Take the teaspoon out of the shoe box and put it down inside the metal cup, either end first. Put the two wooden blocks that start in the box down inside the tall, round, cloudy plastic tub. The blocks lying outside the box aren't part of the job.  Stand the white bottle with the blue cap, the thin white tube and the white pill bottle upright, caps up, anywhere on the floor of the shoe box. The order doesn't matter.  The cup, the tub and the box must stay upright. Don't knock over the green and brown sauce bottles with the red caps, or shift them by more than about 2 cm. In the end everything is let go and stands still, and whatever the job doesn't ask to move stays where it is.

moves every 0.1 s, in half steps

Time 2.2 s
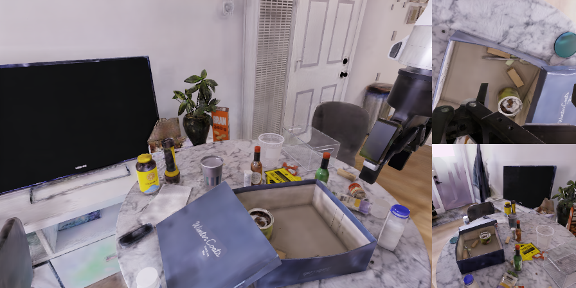C526 R567560330490599503413493450088e680464281

R500508504498504501460
R499514507496508500460
R500534518491520500460
R497550530487532500468
R497568539482542500478
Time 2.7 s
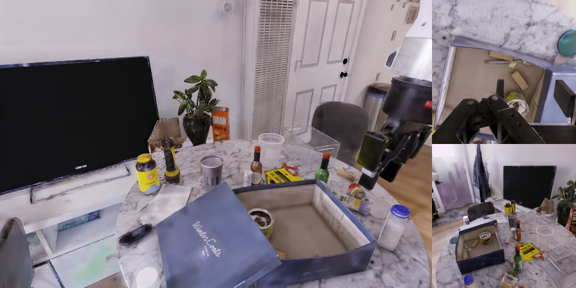C526 R568564332491600501409492458052e677462283

R495578545478548500487
R494582547476552501500
R492582548476554501500
R492582546476554501500
R492582546475554499500
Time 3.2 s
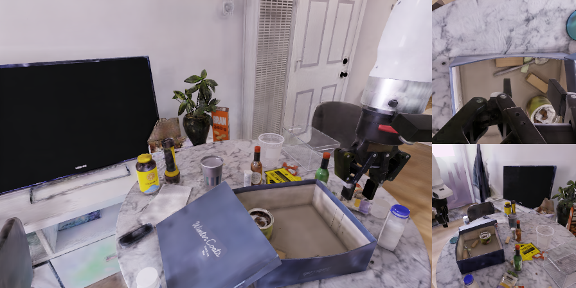C526 R568579340490599490401489490044e664457291

R492582544475552499500
R492582546477552498500
R489582546478554500500
R487582546476554501500
R484580545476554501500
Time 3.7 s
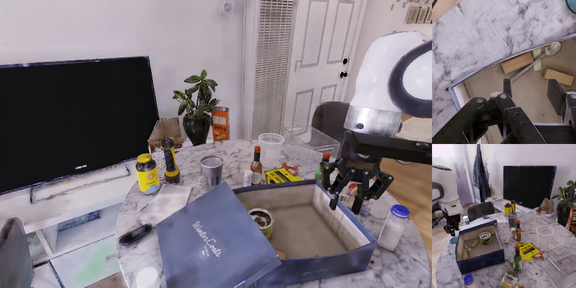C526 R569594348486597480403491523044e650455305

R483582546476554501500
R483584546477554502500
R482586545477554502500
R483588544478552504500
R483588544478550506500
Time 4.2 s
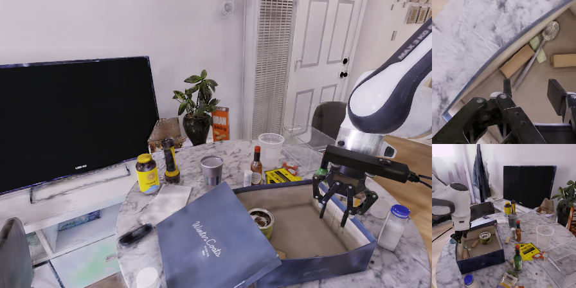C526 R568609354477593473417495555044e637457322

R484586541479548508500
R487580537482542509500
R487568533486534507500
R487558529490528507500
R486546527492524506500
